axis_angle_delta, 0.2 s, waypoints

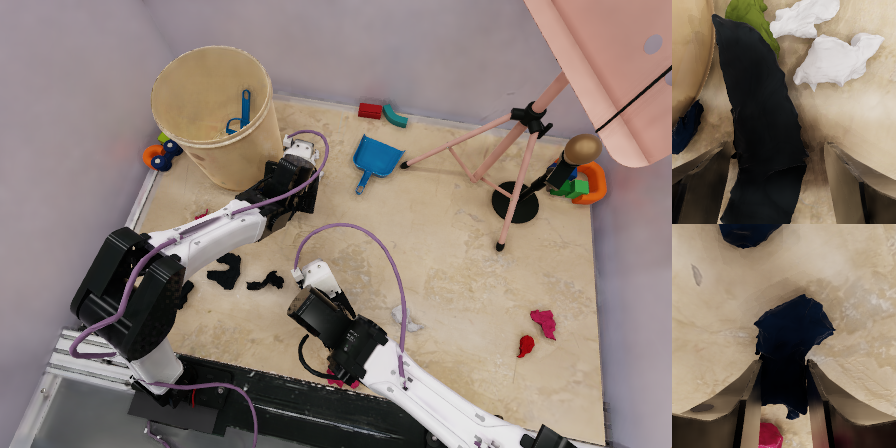R 181 16 41, 34 25 -91, 62 -78 2, 30. L 457 178 23, 68 10 -73, 2 -99 -12, 67. Camera 150 5 751, 32 7 -94, 19 -98 0

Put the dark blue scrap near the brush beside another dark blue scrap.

right position: 0.0 2.2 -1.6; rotation: 0.71 -0.49 0.50 2.3; gripper: 0.0
left position: 0.0 0.0 0.0; rotation: 0.25 -0.97 0.06 0.7; gripper: 6.7
